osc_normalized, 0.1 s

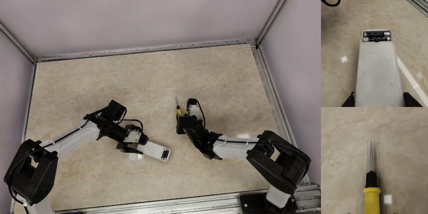R 372 -121 24, 78 24 -57, 4 -94 -33, 34. L 253 56 50, -34 -72 -61, -91 43 1, 53. Camera 53 -12 896, 39 -2 -92, -9 -100 -2

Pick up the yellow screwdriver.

[0.002, 0.004, -0.012, 0.008, 0.002, -0.001, 0.25, 0.004, -0.023, -0.024, 0.002, 0.000, -0.018, 0.12]
